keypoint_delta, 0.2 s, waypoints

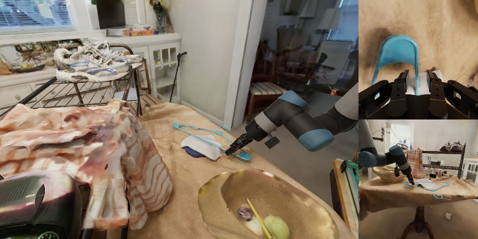R 200 477 531, -60 80 6, -61 -41 -68, 30. Camera 523, -1 52 85, 100 2 0

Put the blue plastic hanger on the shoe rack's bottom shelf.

R499500501504502505498499499
